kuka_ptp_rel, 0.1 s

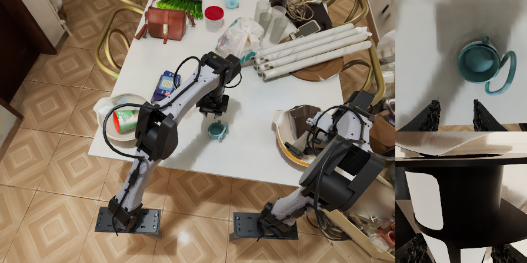R joints -35 97 69 -39 13 -89, 291 -488 107, 16 -41 -90, 74 -56 38, 53. L joints -37 133 132 -89 0 -27, 358 -36 129, -1 1 -100, -18 -98 0, 30. Camera -91 6 858, 46 0 -89, 4 -100 1

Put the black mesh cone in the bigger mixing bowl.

R: PTP_REL {A1 -0.05, A2 0.03, A3 0.13, A4 -0.15, A5 -0.03, A6 -0.02}
R: GRIP(66.5)
L: GRIP(30.4)
